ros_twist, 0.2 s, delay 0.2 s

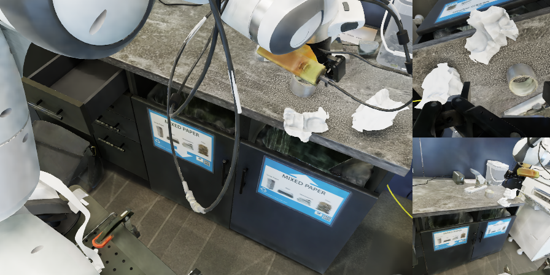R 685 -22 201, 37 -1 -93, 4 100 1, 87. Camera 50 -275 726, 47 44 -76, 68 -73 0

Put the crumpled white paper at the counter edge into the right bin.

twist: {linear: {x: 0.052, y: -0.027, z: -0.111}, angular: {x: 0.16, y: 0.31, z: -0.64}}
gripper: {position: 0.088}
